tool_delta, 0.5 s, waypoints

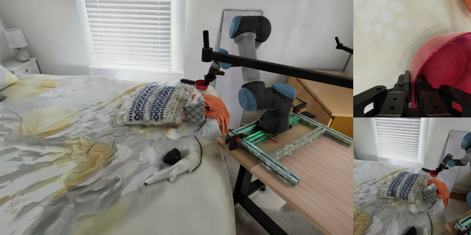R 251 735 1649, -37 93 4, -79 -29 -54, 4. Camera 800, 0 54 84, 100 0 0

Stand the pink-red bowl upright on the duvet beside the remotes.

R502494515500500500518
